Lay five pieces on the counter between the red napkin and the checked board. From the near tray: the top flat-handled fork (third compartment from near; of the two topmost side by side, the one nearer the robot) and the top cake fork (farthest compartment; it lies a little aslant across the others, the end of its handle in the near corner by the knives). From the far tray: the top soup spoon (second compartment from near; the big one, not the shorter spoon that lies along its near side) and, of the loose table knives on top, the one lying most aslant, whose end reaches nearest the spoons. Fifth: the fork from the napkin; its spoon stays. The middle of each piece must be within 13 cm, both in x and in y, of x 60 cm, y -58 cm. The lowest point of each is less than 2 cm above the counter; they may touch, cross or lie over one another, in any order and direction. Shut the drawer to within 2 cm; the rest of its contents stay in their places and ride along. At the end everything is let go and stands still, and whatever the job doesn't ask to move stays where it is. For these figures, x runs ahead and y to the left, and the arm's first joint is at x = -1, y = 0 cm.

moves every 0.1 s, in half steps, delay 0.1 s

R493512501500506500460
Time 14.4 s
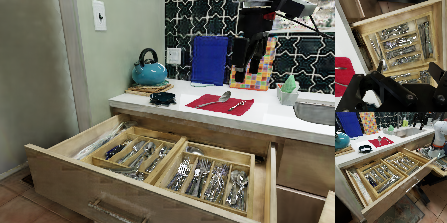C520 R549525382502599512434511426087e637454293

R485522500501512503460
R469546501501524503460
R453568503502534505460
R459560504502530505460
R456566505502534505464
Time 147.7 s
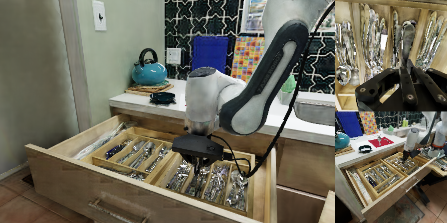C520 R524606396504598517405498533009e591457349

R507488499
R503496499
hold
R496504500
R496504500
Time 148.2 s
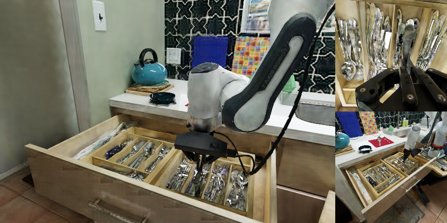C520 R525603396505598518405499532009e592455346

R495504502
R495504502
R495504502
R495504502
R495504502
R495504502
R495504502
R495504502
R496504500
R497502501
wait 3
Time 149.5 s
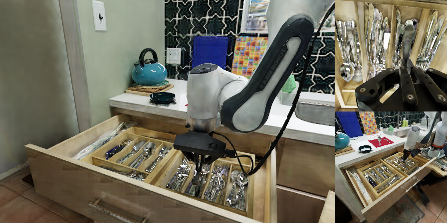C520 R525604396505598518405499532009e592455347

hold
R505486504500498500491
R507474510501494498491
R517440521502486496491
R526410529503480493491
R537374540506472492491
R546348545507466490491
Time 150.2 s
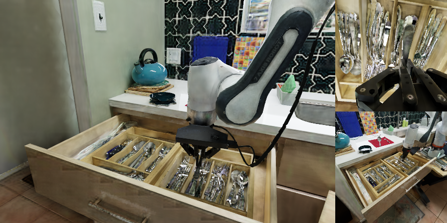C520 R525598399504599516403500525009e594454343

R553336548509464489491
R558334548510462487491
R566344554508462486491
R573354563508462488491
R582374581505462489491
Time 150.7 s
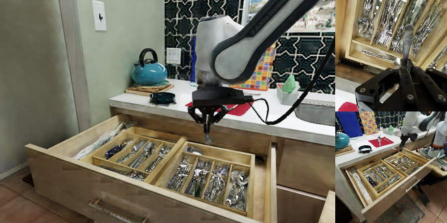C520 R532571410505598520400505501009e601448325

R588392592503462488491
R583424590502468490491
R575448582501472492491
R567466576501476492491
R549478552501482494491
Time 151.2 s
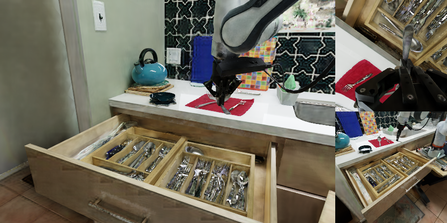C520 R547555427506597523403511479009e606447320

R547486556501482494491
R548492563499480493491
R556496575501478492491
R549498568501484494491
R551500573503482493491
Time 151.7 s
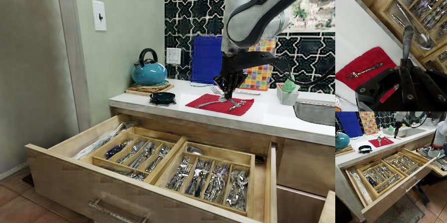C520 R556552436506597523407513467009e607447323

R550500579503480493491
R555498588506478492491
R545498575505482494491
R548500578505482494491
R551500582506480492491
